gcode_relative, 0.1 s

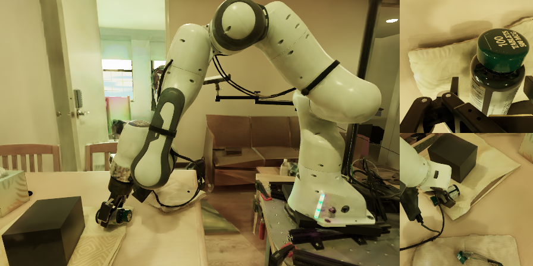R 639 78 33, 34 0 -94, -2 100 0, 77. Camera 259 616 460, 16 -96 -22, -99 -16 2

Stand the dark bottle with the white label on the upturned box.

G91 G1 X0.0 Y0.0 Z0.0 A0.0 B0.0 C0.0 S37.8
